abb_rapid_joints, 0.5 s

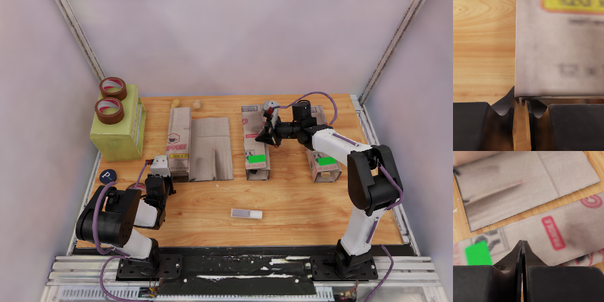R joints 18 107 72 -1 -49 -28, 415 -50 144, 27 88 -39, 95 -31 -2, 0. L joints -7 86 6 56 -9 -4, 311 289 31, 91 4 -41, 5 -100 1, 7. Camera -177 42 951, 55 2 -83, 1 -100 -2
T_ROB_R: MoveAbsJ [17.8,107.2,71.7,-1.2,-48.7,-28.1], vmax, fine, tool0;
T_ROB_R: g_MoveTo 0.0;
T_ROB_L: MoveAbsJ [-7.2,85.8,6.1,56.0,-8.6,-4.1], vmax, fine, tool0;
T_ROB_L: g_MoveTo 6.9;

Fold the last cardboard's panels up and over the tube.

T_ROB_R: MoveAbsJ [17.8,107.2,71.7,-0.9,-48.7,-28.1], vmax, fine, tool0;
T_ROB_L: MoveAbsJ [-6.9,82.9,8.5,51.8,-6.0,-8.7], vmax, fine, tool0;
T_ROB_L: g_MoveTo 0.0;
